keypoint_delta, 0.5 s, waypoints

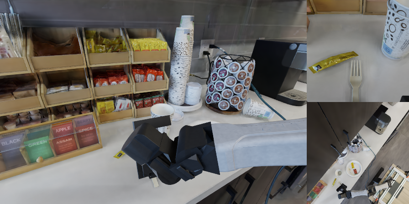R -2 385 313, -25 57 78, 95 -1 31, 46. Camera 405, 1 47 88, 100 -2 0

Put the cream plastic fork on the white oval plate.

R501510499497503494496503498
